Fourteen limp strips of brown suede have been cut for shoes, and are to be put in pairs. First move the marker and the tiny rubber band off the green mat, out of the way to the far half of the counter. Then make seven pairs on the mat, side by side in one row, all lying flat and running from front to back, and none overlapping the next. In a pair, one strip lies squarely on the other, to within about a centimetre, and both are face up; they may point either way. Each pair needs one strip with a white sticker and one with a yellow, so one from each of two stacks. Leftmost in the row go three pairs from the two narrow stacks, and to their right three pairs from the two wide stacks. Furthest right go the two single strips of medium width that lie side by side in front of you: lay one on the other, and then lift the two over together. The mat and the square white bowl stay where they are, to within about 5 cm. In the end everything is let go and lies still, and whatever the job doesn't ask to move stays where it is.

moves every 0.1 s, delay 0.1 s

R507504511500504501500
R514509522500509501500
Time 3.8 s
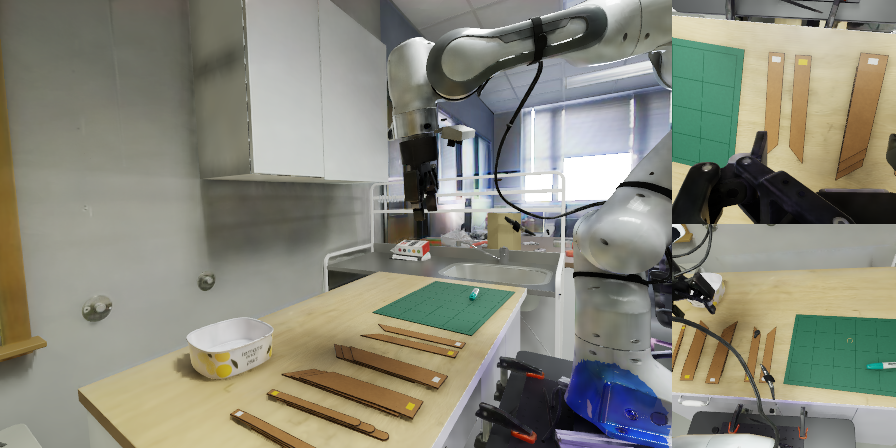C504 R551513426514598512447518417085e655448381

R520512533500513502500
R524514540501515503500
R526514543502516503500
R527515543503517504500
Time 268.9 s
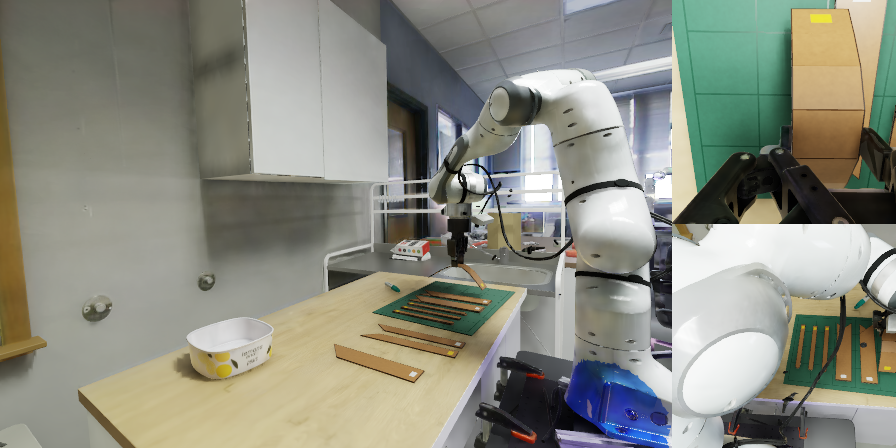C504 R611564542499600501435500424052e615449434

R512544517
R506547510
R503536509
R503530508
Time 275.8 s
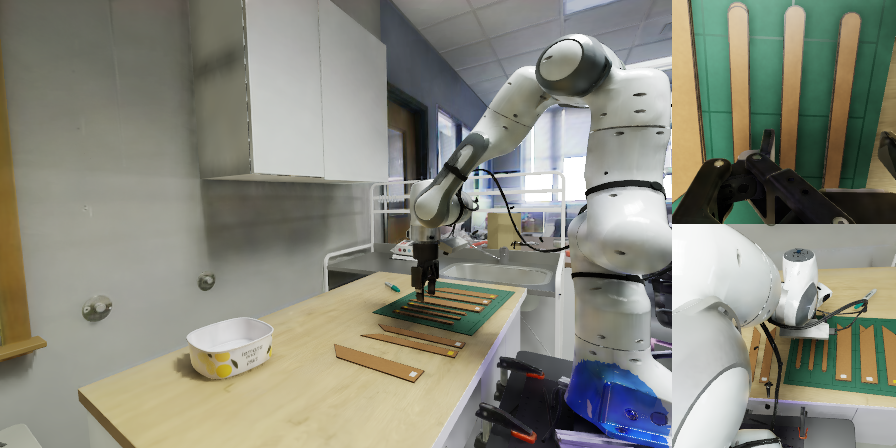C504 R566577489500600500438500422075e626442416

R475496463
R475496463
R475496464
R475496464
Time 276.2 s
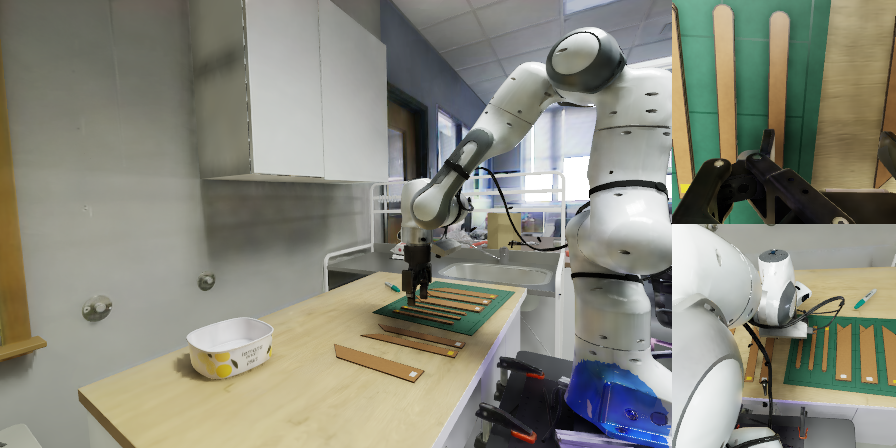C504 R557577477500600500438500422075e626442414

R475496464
R475496464
R474497464
R474497464501501500500
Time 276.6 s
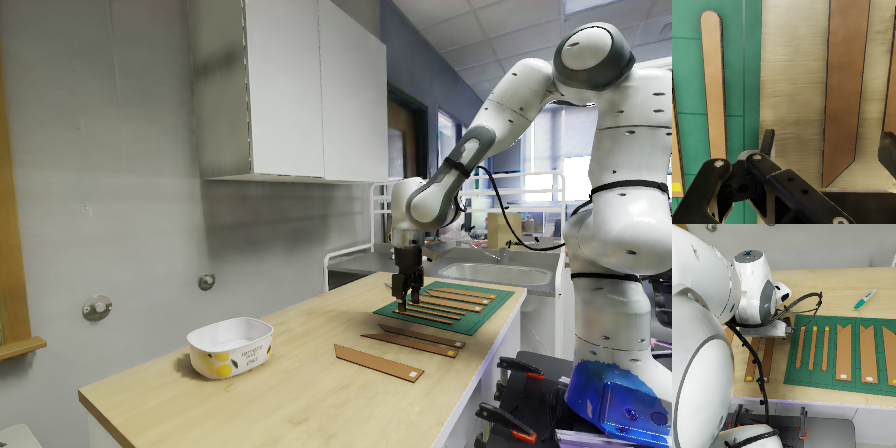C504 R548577466500600500438500421075e625442412

R474497464
R473498464
R472498463
R472499464
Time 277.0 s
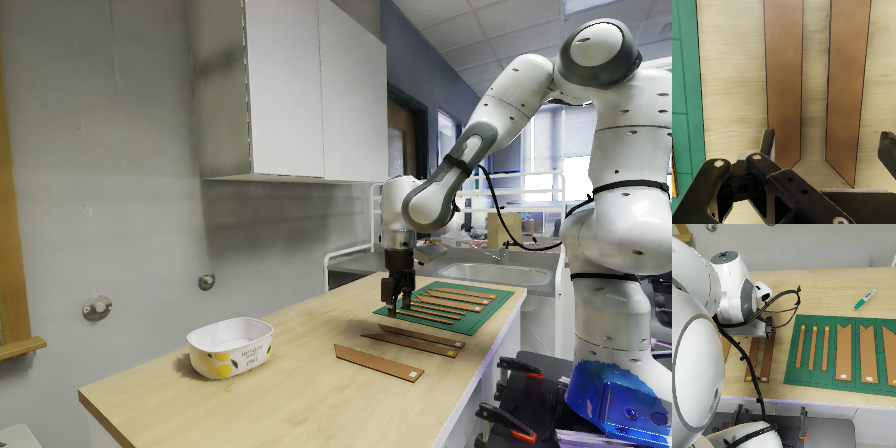C504 R539576455500600501439501421075e624442410

R470499465
R468500466
R467501468
R465504468
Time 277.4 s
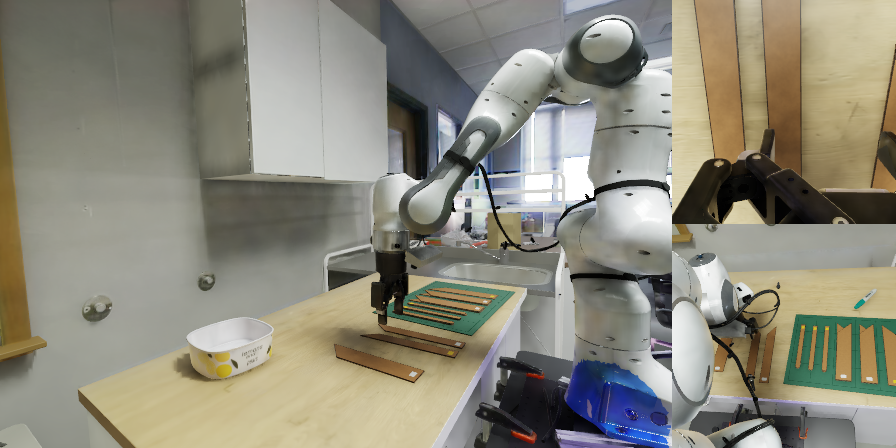C504 R531576442498600501439500421075e622442409

R465507468500502497500
R466509471500502497500
R470515475500502497500
R473520480
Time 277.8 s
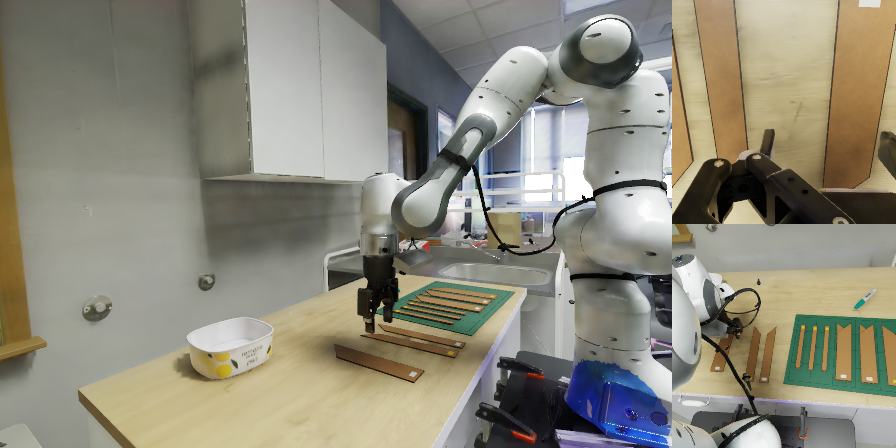C504 R523577432499600501439500420075e617442407

R481517489
R485520494
R488521497
R490518499
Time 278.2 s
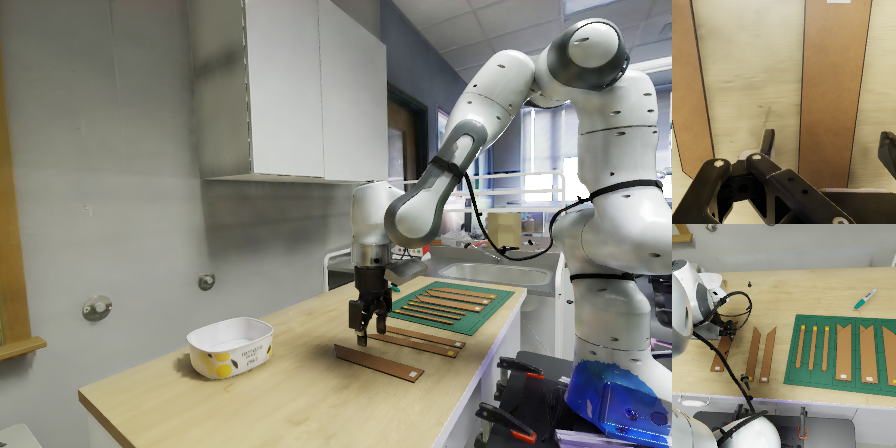C504 R519581427499600501439500420075e610444407

R491518500
R492516500
R492515501
R493512501
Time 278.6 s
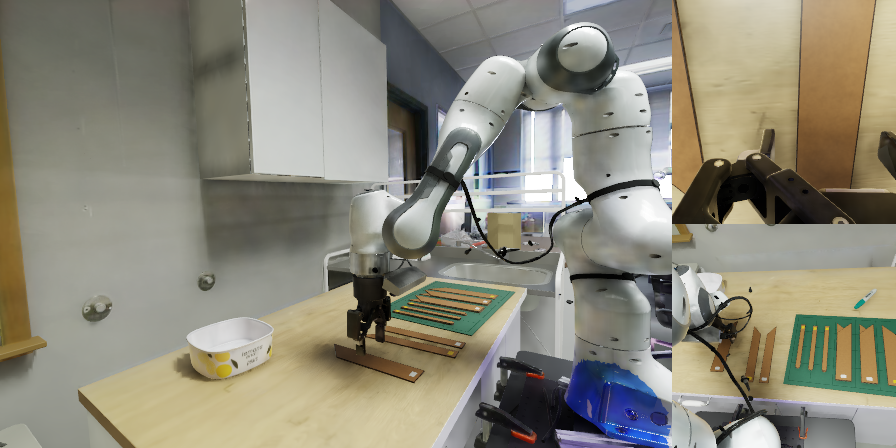C504 R518586426500600501439500421075e606445407

R493511501
R493511501
R494510501
R494510501
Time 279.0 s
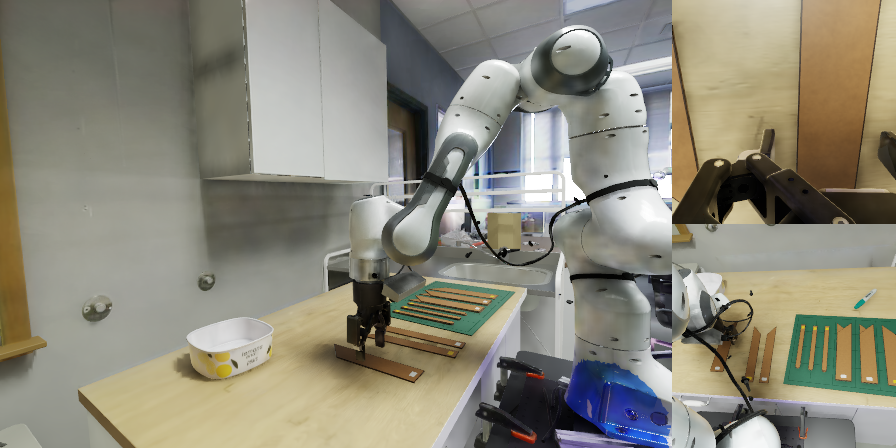C504 R518589426500600501439500421075e603446407

R494510501
R494507501
R494506501
R494504501
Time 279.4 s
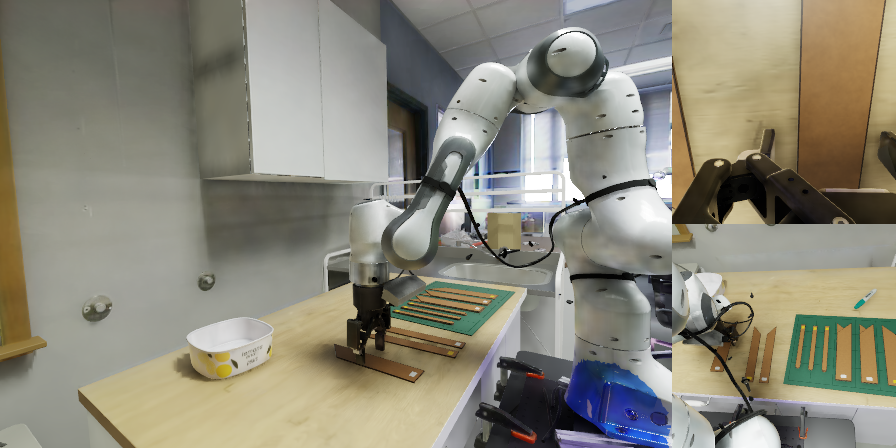C504 R518591426500600501439500421075e602446407

R494503501
R494502501
R494502501
R495502501
R497502500
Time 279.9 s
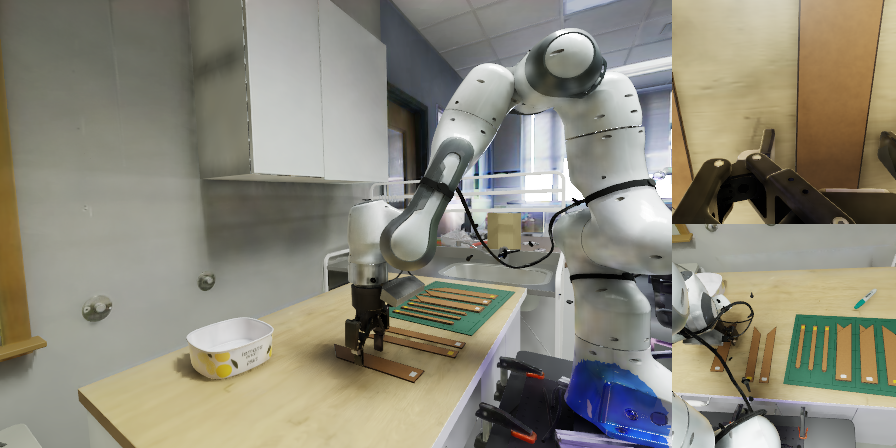C504 R517591427500600501438500421075e601447407

hold
hold
R502499499
R502498499
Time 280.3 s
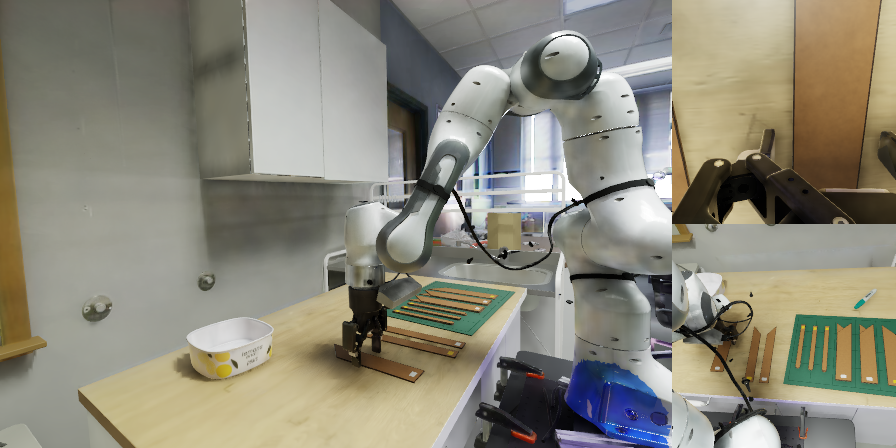C504 R516592427500600501438501422075e599447407

R502498500
R502499500
R502499500
R502499500
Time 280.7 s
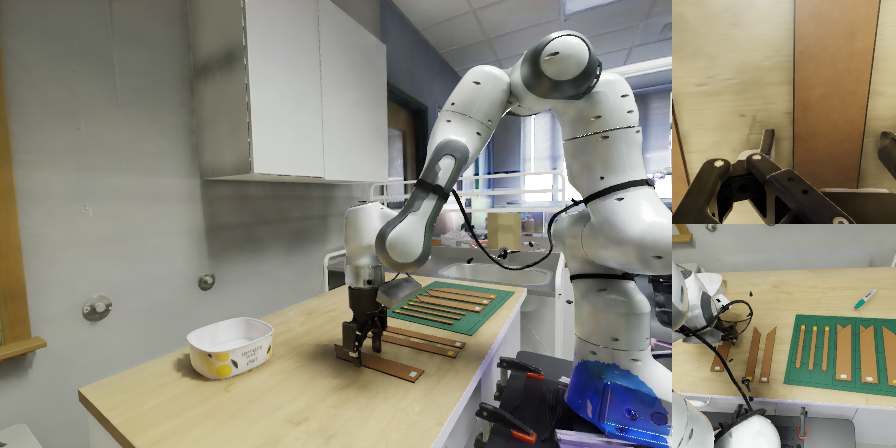C504 R516592427501600501438501422075e599447407

R502499500
R502499500
R502499500500500501460
R502499500500500501460
R502499500500500501460
R502499500500500501460
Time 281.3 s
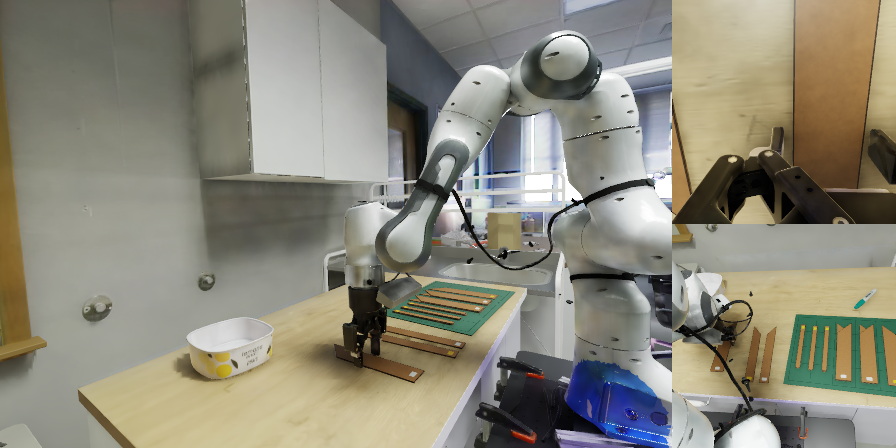C504 R516592427501600501438501422059e599447407

R502499500500500500460
R502500500500500500460
R501500500500500500460
R501500500500500500460
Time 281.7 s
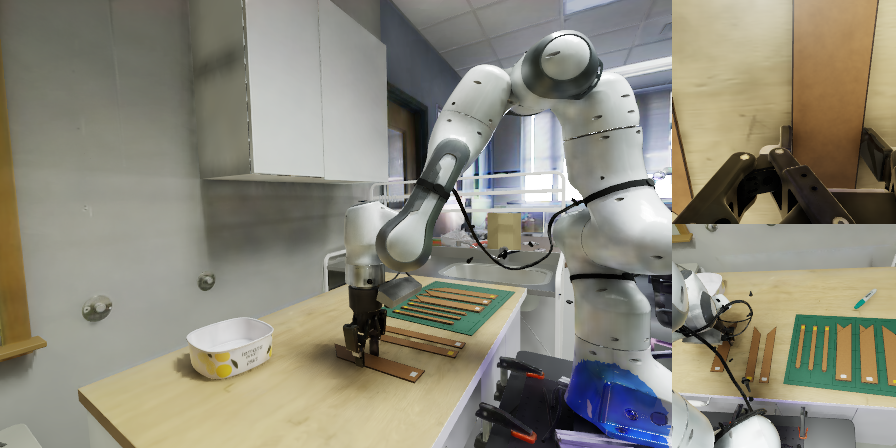C504 R516592427501600501438501422052e600447407

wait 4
R500488501
R500476501
R500456501
R501441502
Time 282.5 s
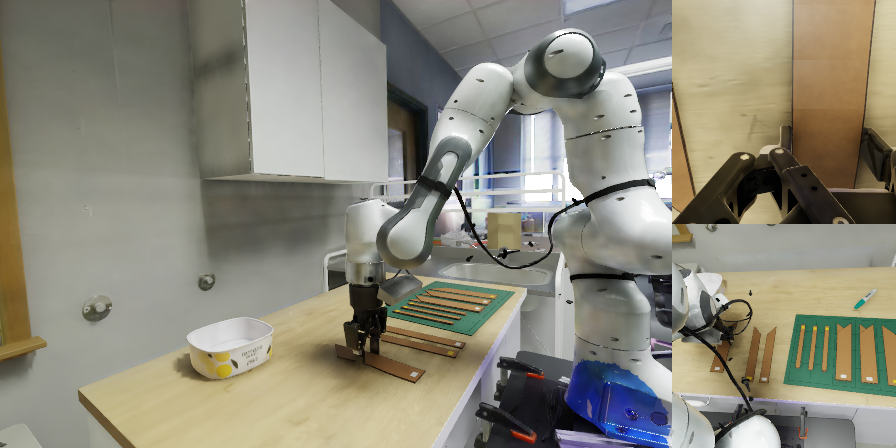C504 R516589426501600500438501422052e602446407

R504439508
R507444515
R509460519
R509476520
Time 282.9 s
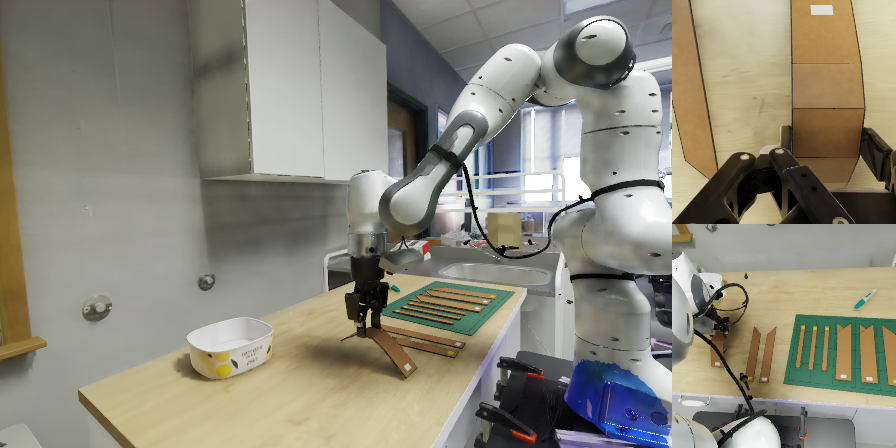C504 R518574427500600499437499422052e614443407

R509487519
R508494516
R507496515502497499490
R507495515502497499490
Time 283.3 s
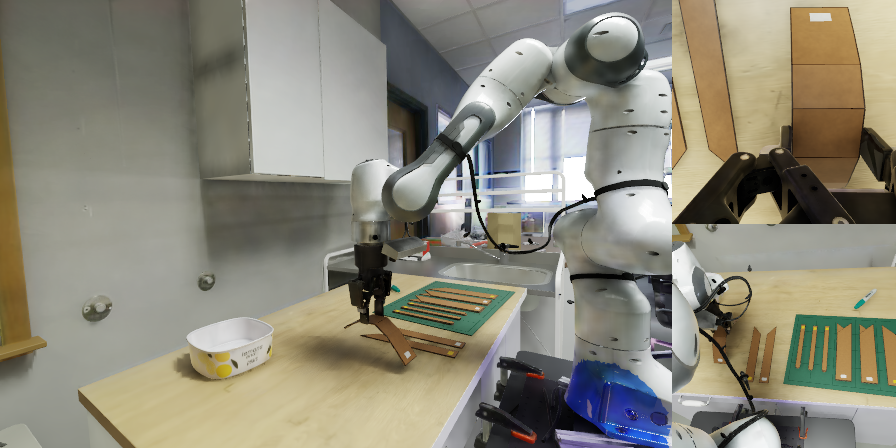C504 R520569430500600499436499423052e619442407

R507494515502497499490
R506494514501497499490
R505494511501497499490
R503495509501497499490
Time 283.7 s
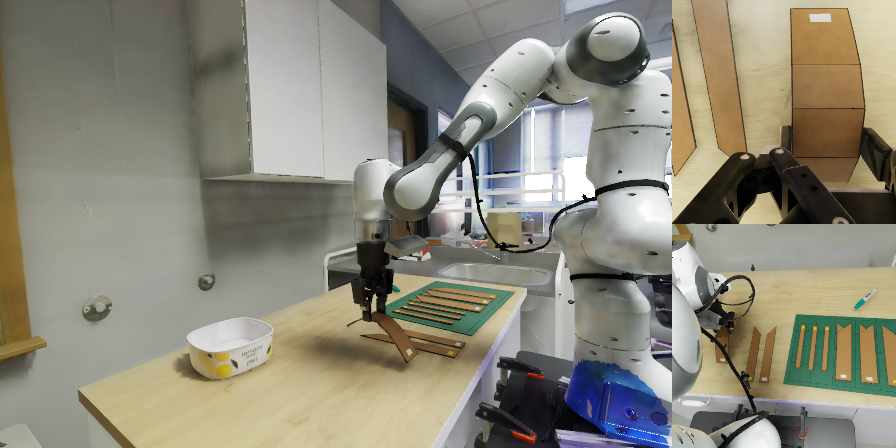C504 R521568432500600500436499423052e620442407

R502496508
R502497507
R501497507
R501498507
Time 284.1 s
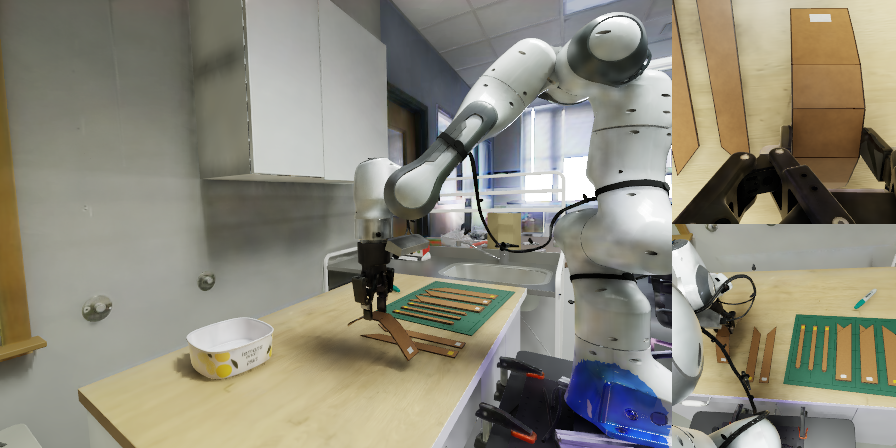C504 R522568433500600500437500422052e621442407

R500498505
R499498503
R498499502
R498499501
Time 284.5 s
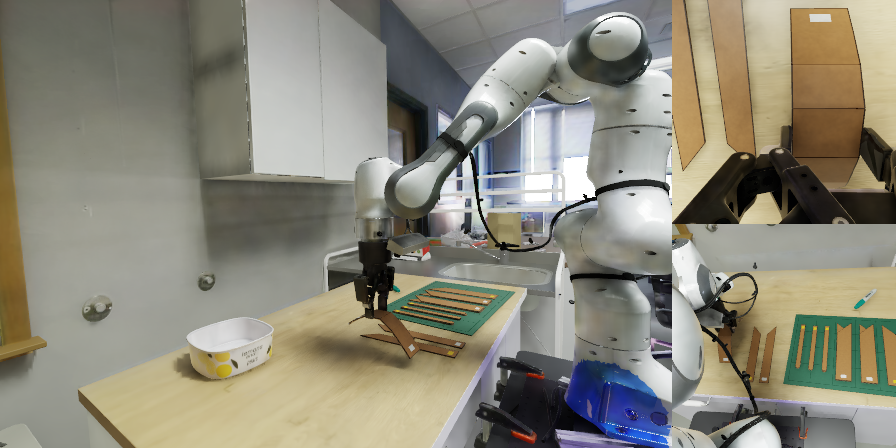C504 R523568434500600500438501421052e621442407

R497499501
R498500501
hold
hold
hold
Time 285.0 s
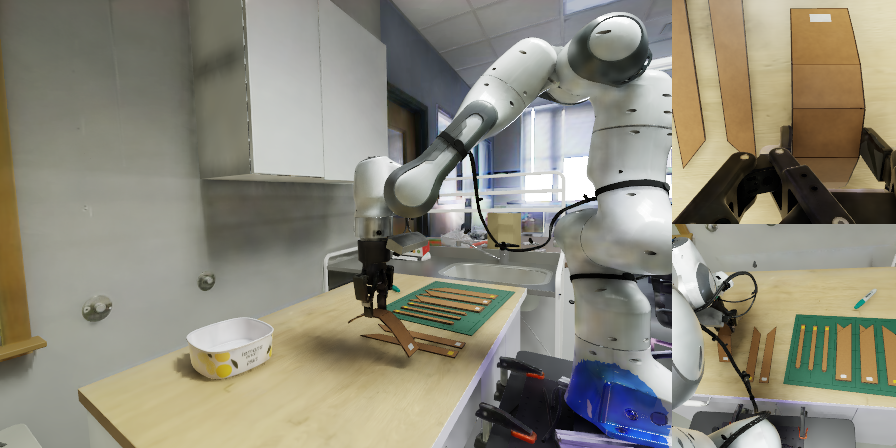C504 R522567434500600500438501421052e621442407

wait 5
R508501511
R518500523
R524499531
R530498535500501501490
R534497533
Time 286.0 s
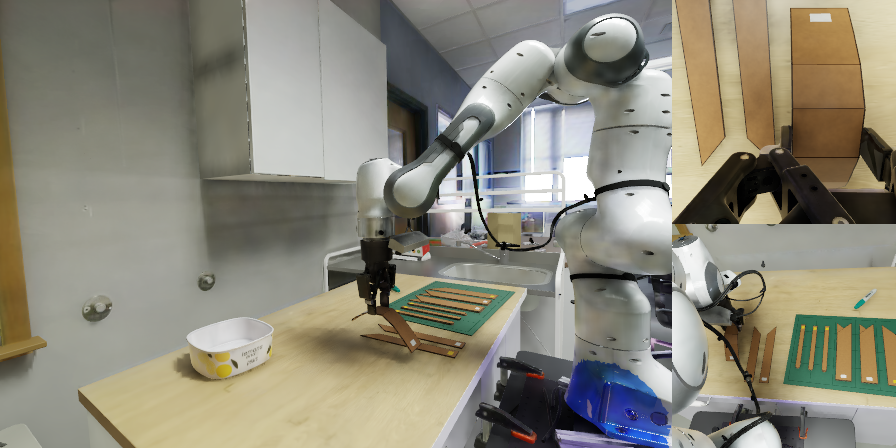C504 R526568442502600501438502422052e622442408

R536496530
R537495529
R538494528
R537495527
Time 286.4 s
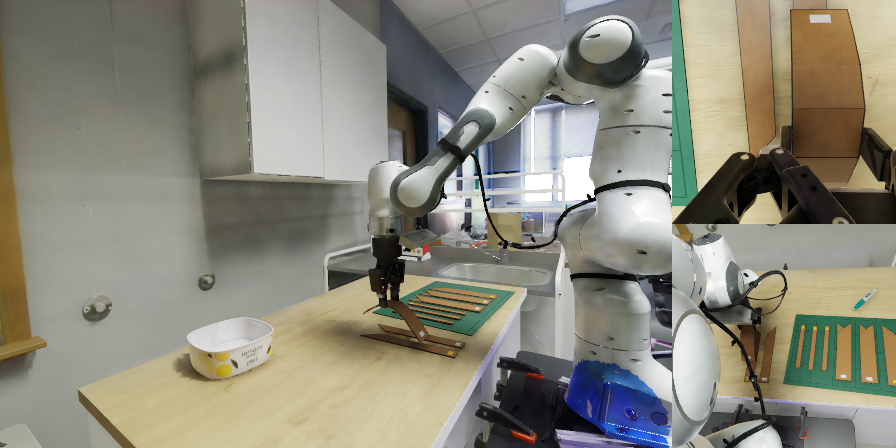C504 R534568454502600501437502422052e625441409

R537495527
R536495527500500502490
R535495527
R535496527
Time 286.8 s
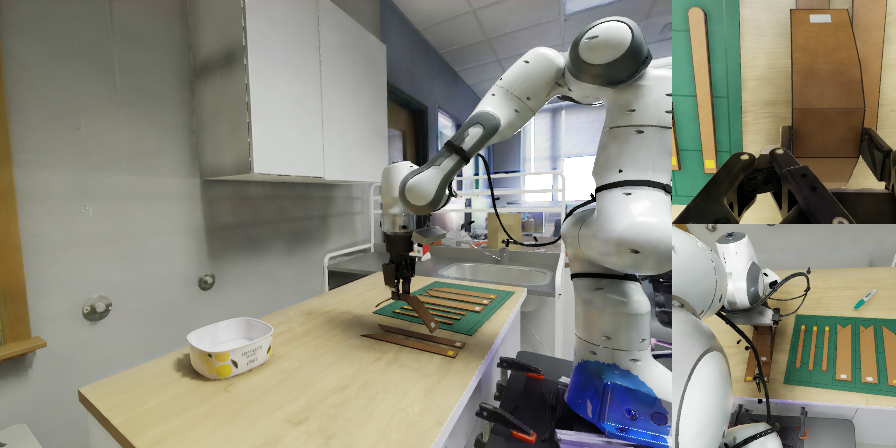C504 R544567465502600501437502423052e630441410

R534496527
R533496527
R533496527
R532496528499500502490
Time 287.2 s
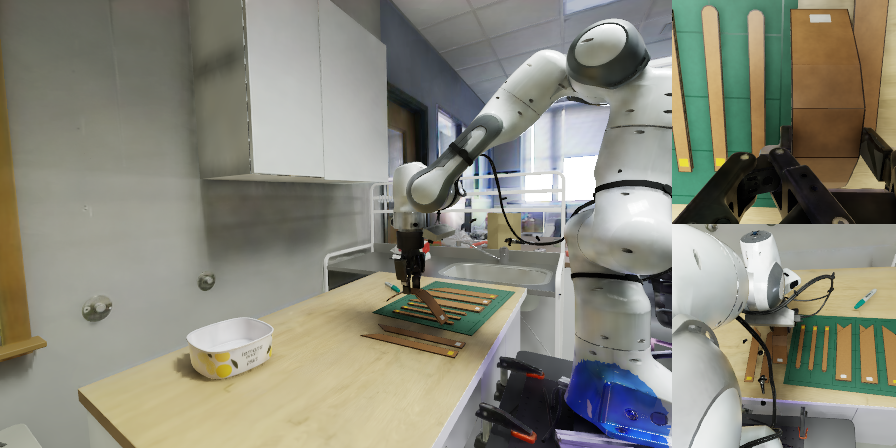C504 R554567476502600501436502423052e632442411

R531495528
R530494530
R529494531
R528494532
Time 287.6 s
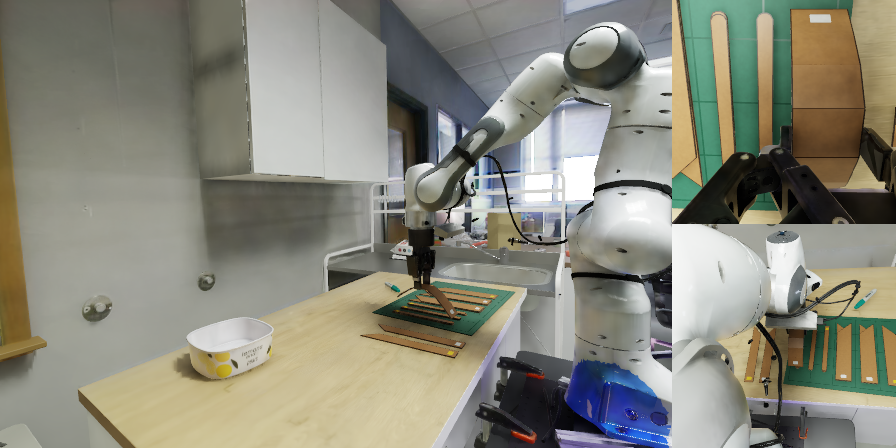C504 R564566486501600500436501423052e634442412

R528496533
R528497535
R527498535500500500490
R527499536
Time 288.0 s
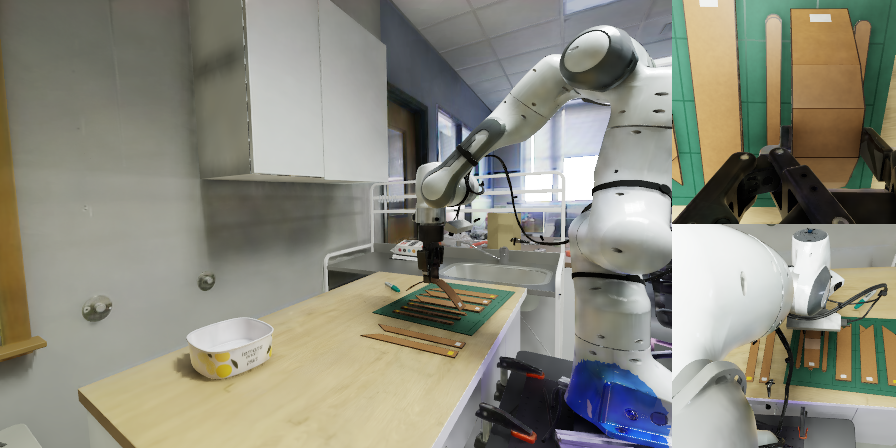C504 R574565497500600501436500423052e635442413

R526500537
R525500536
R524500537
R524500537
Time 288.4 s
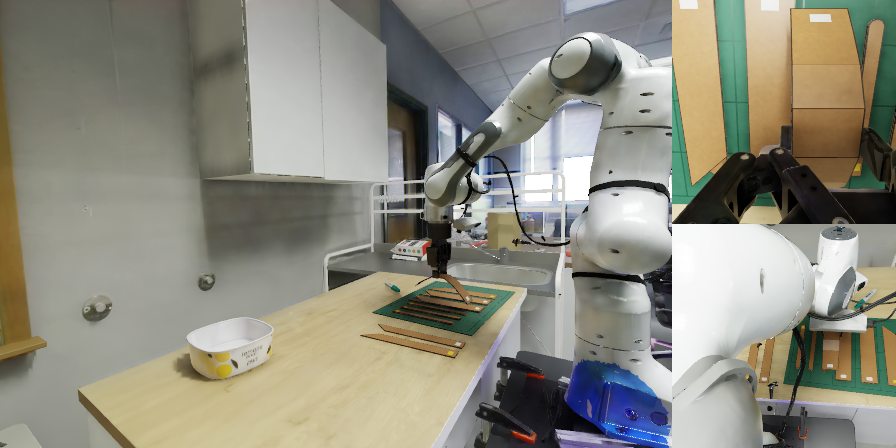C504 R584564508501600501436501423052e633442415

R523500537
R524501538
R524501538
R524501539
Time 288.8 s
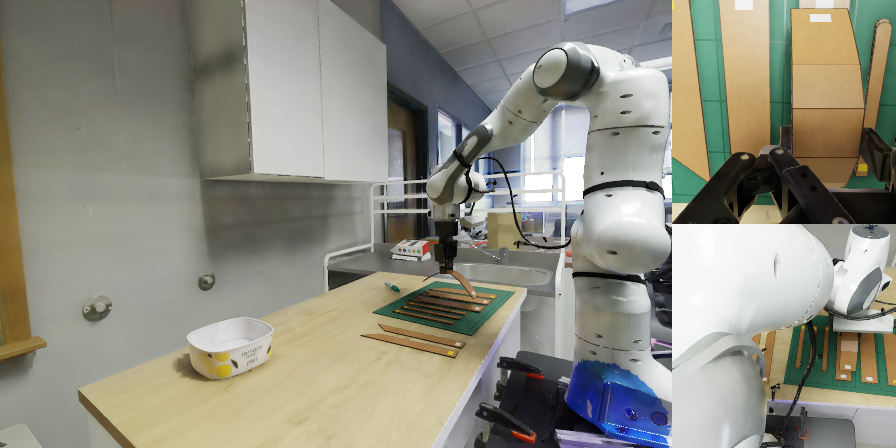C504 R593563518501600501436501423052e629443419

R524501539
R524501540
R524501540
R524502541
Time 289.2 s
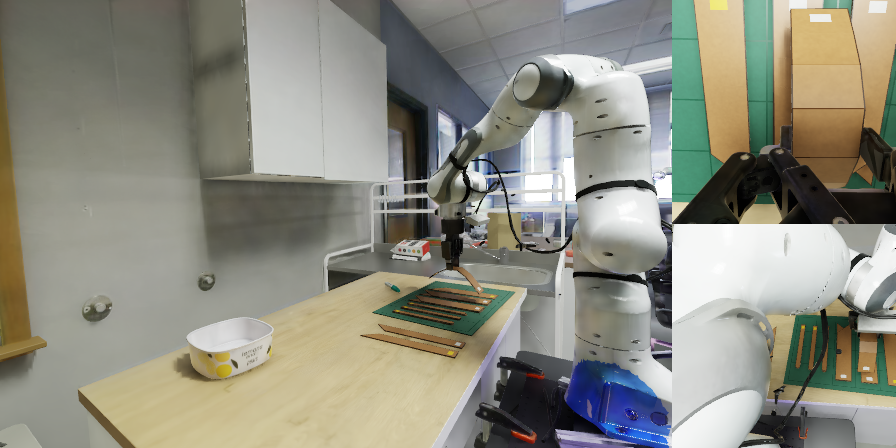C504 R602563529500600501436501423052e622445424

R525502542
R525503542
R523511540
R520519537
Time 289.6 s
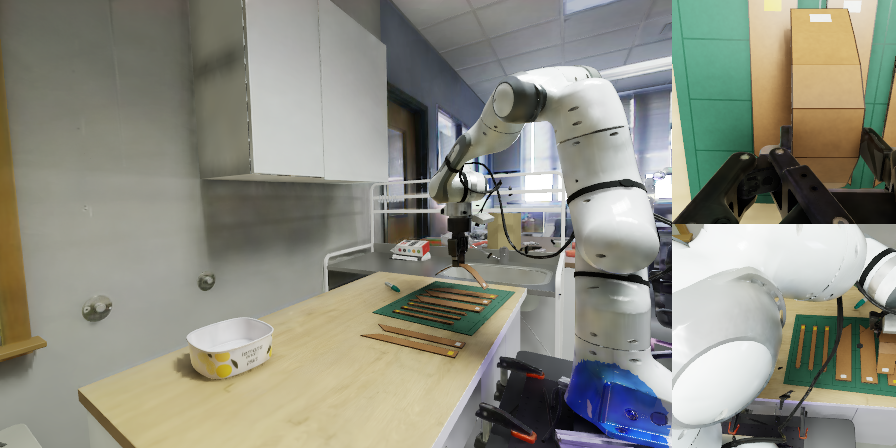C504 R611563540500600500436501423052e616448432

R511534527
R503543518
R497546512
R495536511
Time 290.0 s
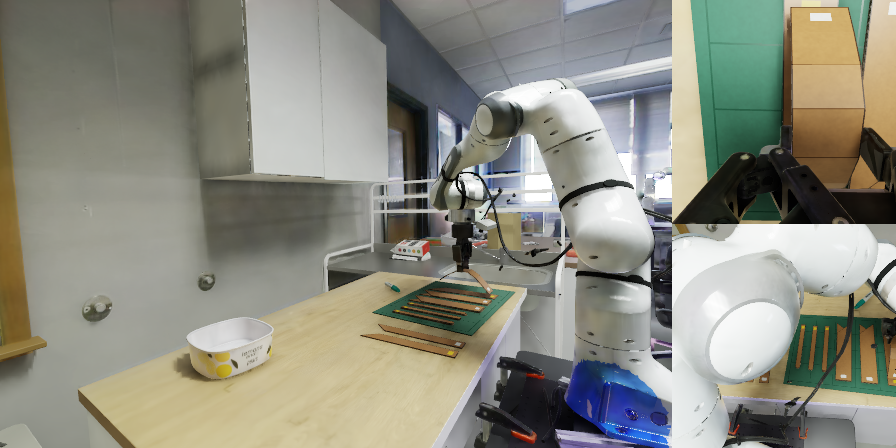C504 R616571545501600498436499423052e610453440

R495529510503501501490
R496523510503502501490
R496520509503502502490
R496515508503501502490
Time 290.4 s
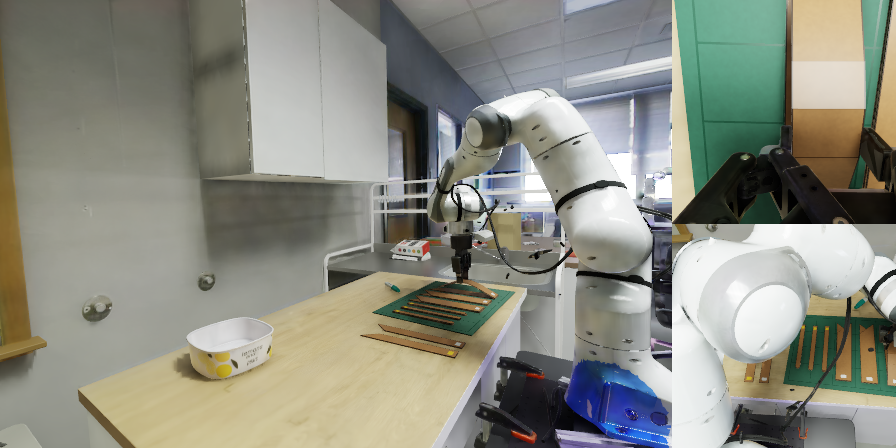C504 R616580546502600498436500423052e606457444

R496513508503501502490
R495511508504501502490
R495511508504501503490
R495512507503501503490
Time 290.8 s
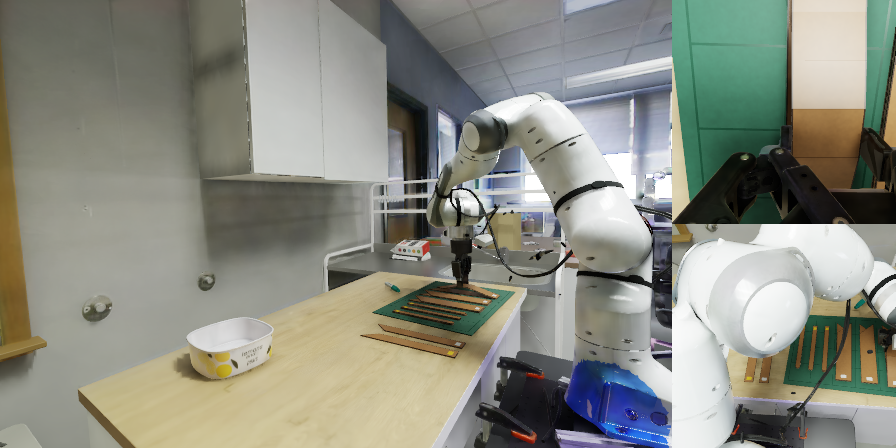C504 R616584546503600498436500423052e605459446

R496510506503501502490
R496509506503501502490
R495509507503501502490
R495508507503501502490
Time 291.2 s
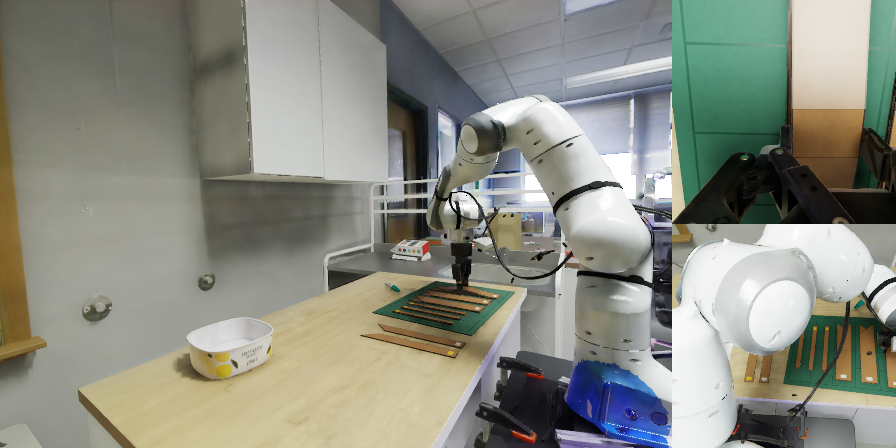C504 R616586546502600497436500423052e604460447

R496506507503501502490
R496504507504501502490
R496502507504501502490
R495502507504501502490
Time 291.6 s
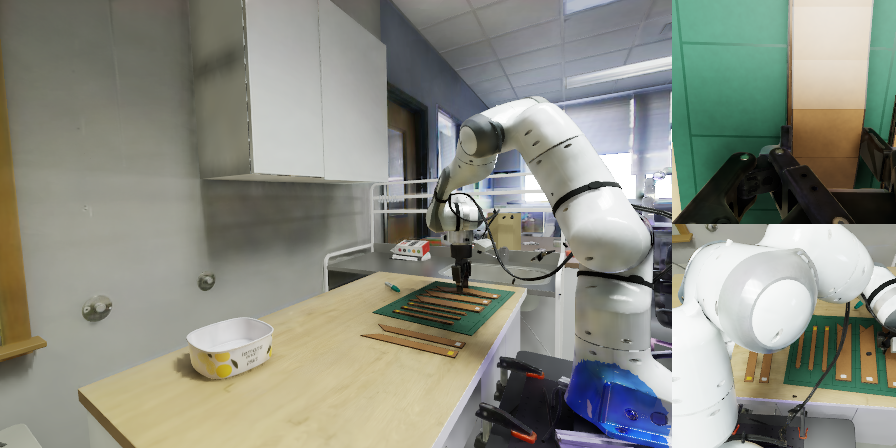C504 R616588546503600497436500423052e604460448

R495502506503501503490
R496502504502501502490
R498501502
hold
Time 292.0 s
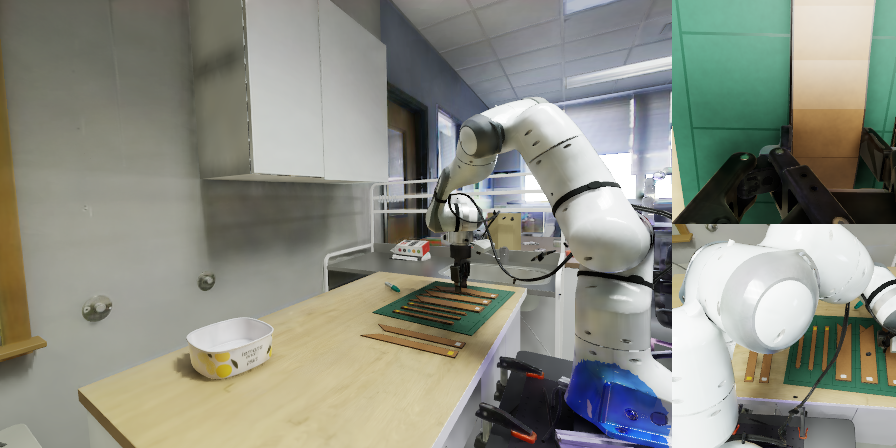C504 R615588548501600500436500424052e604461448

hold
hold
hold
R500500499500500500524
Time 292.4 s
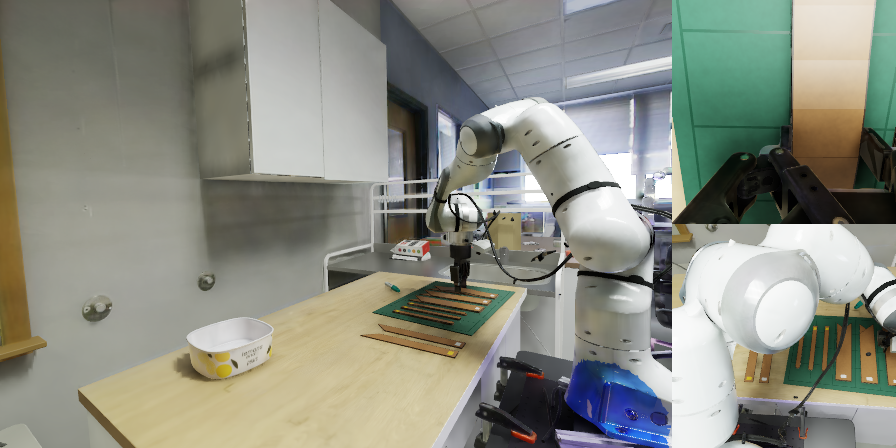C504 R615588548501600500435501424052e604461448

R500500499500500500524
R500500499500500500524
R500500499500500500517
R500500499500500500509
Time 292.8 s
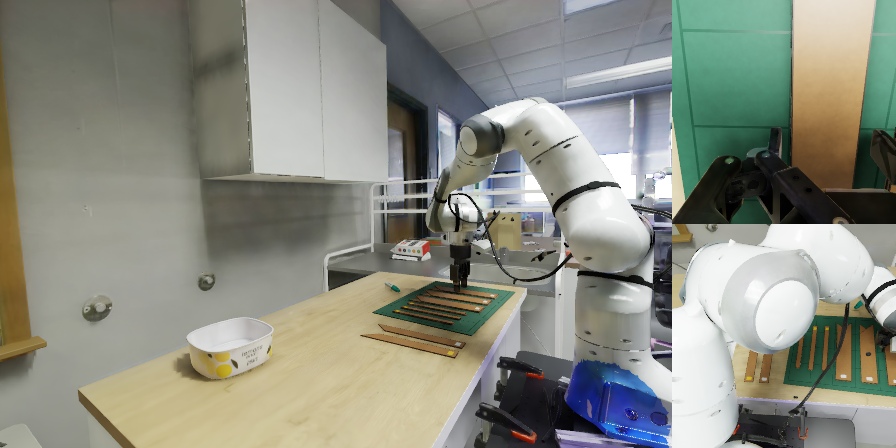C504 R615588548501600500435501424070e604461448

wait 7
R499487499
R499473498
R493464489500500500472
R487458480500500500472
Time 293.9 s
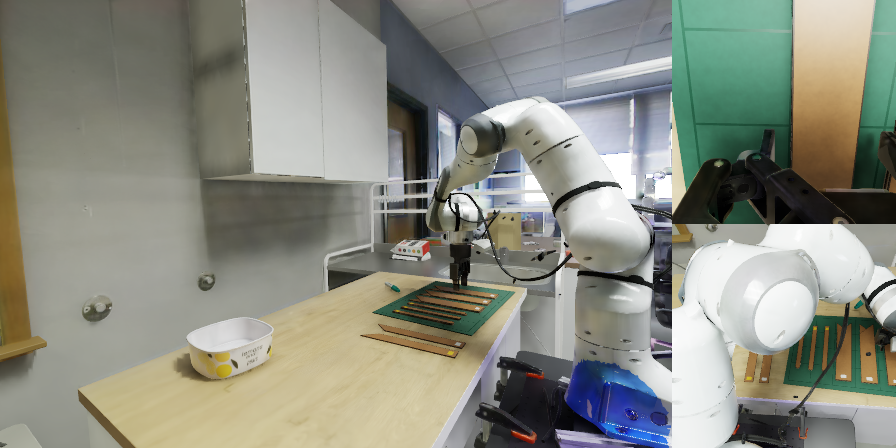C504 R615586549500600501436501423074e605460447

R479464465499501500475
R475473455498501500484
R473483448497501500493
R473490447
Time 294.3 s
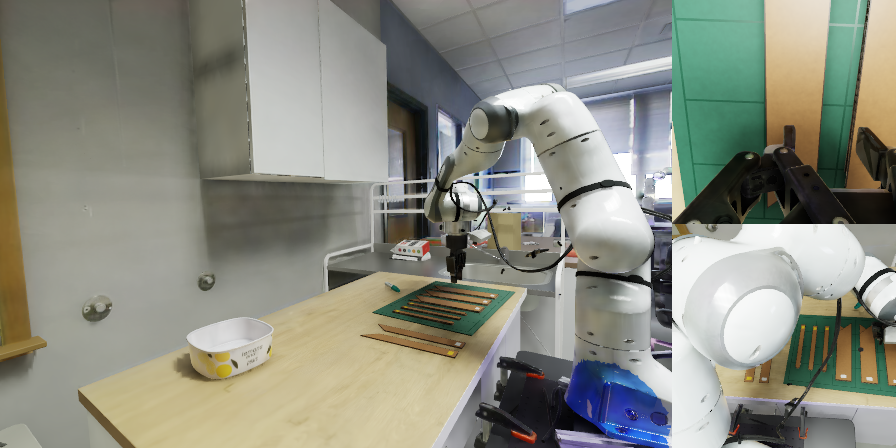C504 R609578543501600502437502423047e608454439

R475493449
R475494451
R475494452500501500500
R476494453
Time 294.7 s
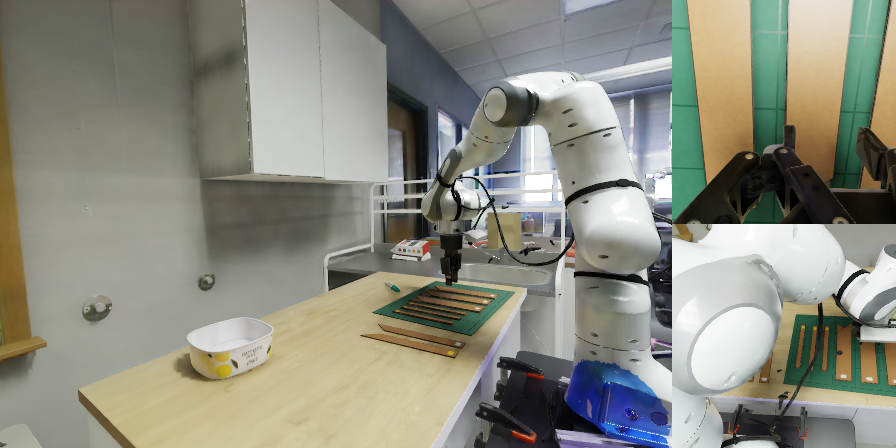C504 R600577530501600500437501422047e612449431

R476494453500500501500
R476494453
R476494454
R475495454
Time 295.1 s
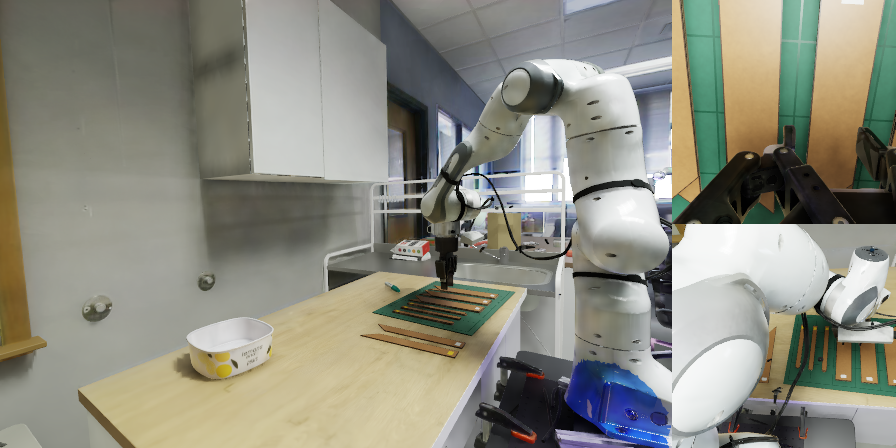C504 R592577518501600500438501421047e618445425

R473495454501500501500
R474495456
R474495456
R474495456
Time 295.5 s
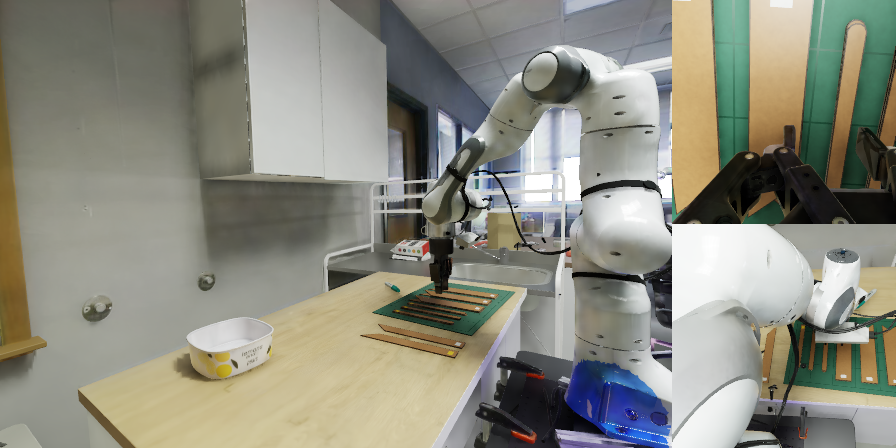C504 R583577506501600500439501421047e625443420

R475496457500501500500
R475496457
R476497457500500500500
R477497458
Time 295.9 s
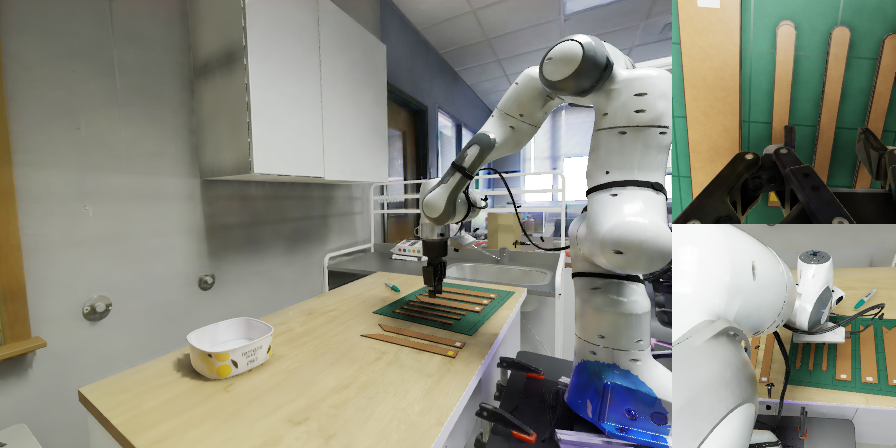C504 R575576494500600500440500420047e629442416

R477497458
R476497458
R477497459501500500500
R476497459
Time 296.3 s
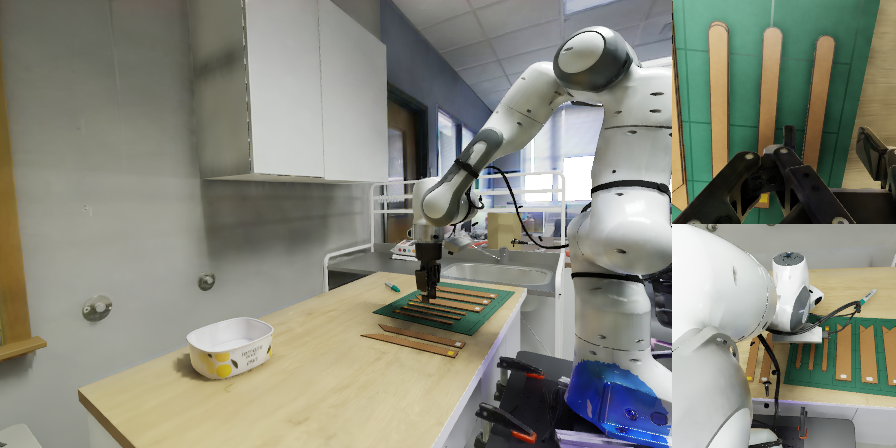C504 R566576482500600500441500419047e632442413

R477497459
R477497460
R477498460
R476498460
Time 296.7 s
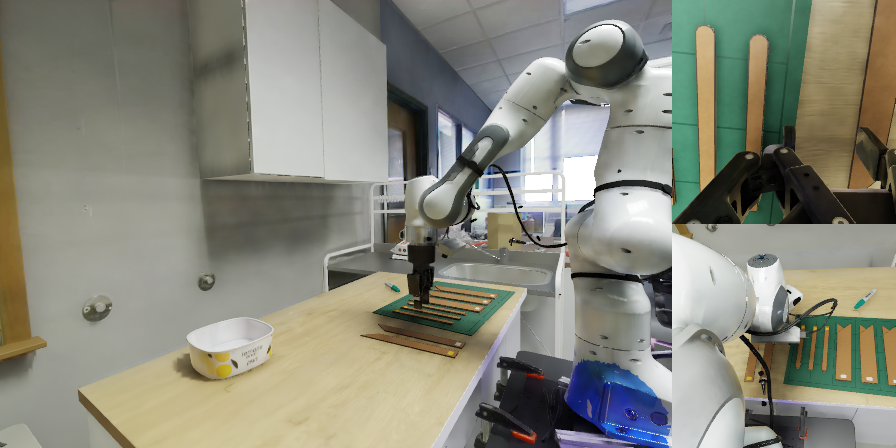C504 R558576470500600500442500418047e633442411

R477499461
R476501461
R476504460
R478505463
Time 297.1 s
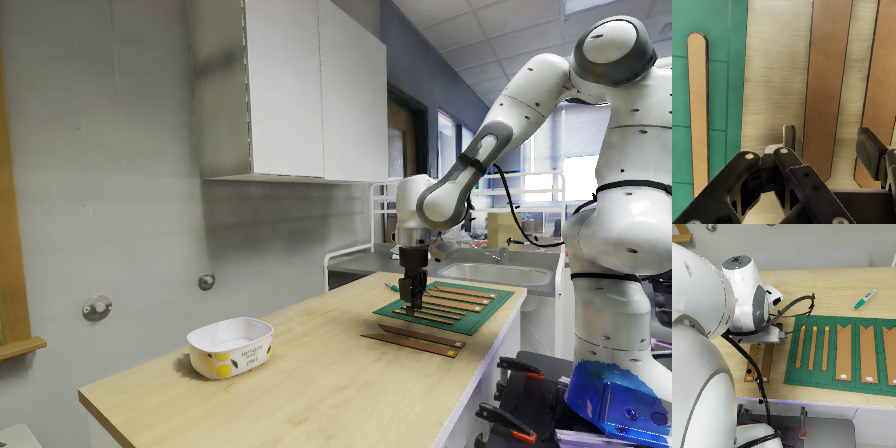C504 R550576459500600501443501418047e632441410

R481512468
R484518474
R490517484
R494522490500502498500
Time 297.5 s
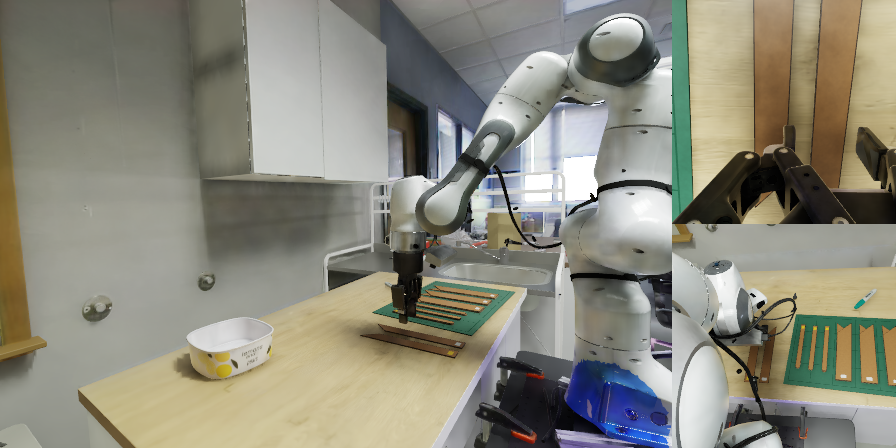C504 R544578449498600501443500418047e629441409

R496523494500502498500
R497521496500502498500
R498521497499503498500
R498519498499503498500
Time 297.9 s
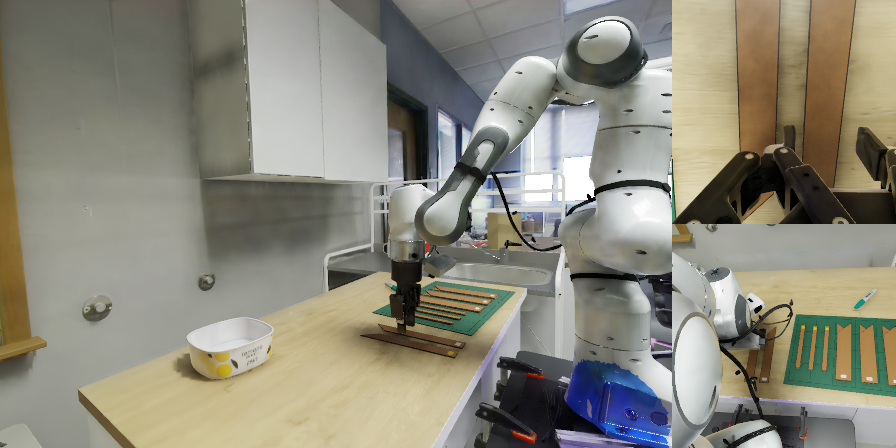C504 R542583447499600501443500418047e624442410

R499517498499502498500
R499514499
R499513499
R499512500
